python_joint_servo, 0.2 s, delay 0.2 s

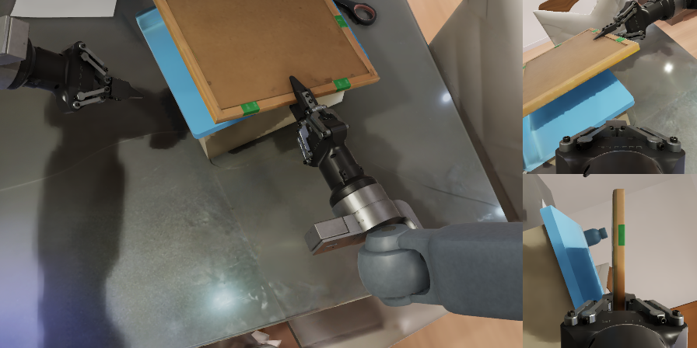R joints 36 71 -103 98 46 -19 59, 639 79 201, 87 49 -1, 16 -27 95, 15. L joints 126 37 -79 -58 -63 -17 72, 602 294 215, 17 -68 -72, -97 0 -24, 0. Camera 174 93 1028, 37 2 -93, 6 -100 0
right.servo_j([0.632, 1.238, -1.805, 1.718, 0.805, -0.326, 1.030])
right.gripper.move(0.015)
left.servo_j([2.199, 0.652, -1.383, -1.015, -1.104, -0.296, 1.259])
left.gripper.move(0.000)

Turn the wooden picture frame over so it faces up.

right.servo_j([0.617, 1.146, -1.664, 1.777, 0.903, -0.166, 0.972])
right.gripper.move(0.000)
